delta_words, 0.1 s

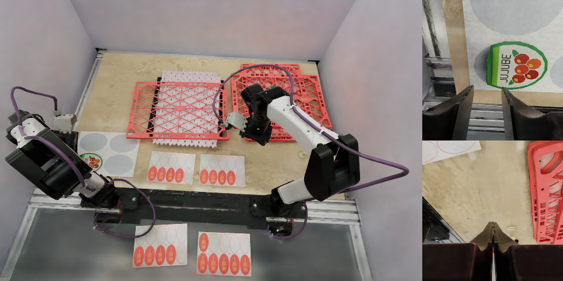R 202 747 379, 0 100 1, 26 -1 97, 0. L -502 804 339, 0 96 27, 100 1 -2, 37. Camera 867, 2 89 46, 100 -2 0

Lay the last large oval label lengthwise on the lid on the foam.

R right 3 down 1 near 5 tipnear 1 cw 1 L down 2 away 6 tipaway 2 cw 1 tipright 1 close 1
